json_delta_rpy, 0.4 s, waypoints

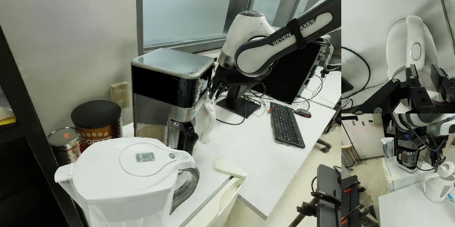R 670 -169 293, 21 -15 -97, 60 80 0, 26. Camera 430 525 650, 46 -70 -55, -80 -59 7

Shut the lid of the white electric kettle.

{"arm": {"position": {"x": 36.2, "y": -29.7, "z": 23.6}, "rotation": {"roll": 0.8, "pitch": 1.4, "yaw": 1.8}, "grip": 0.00}}
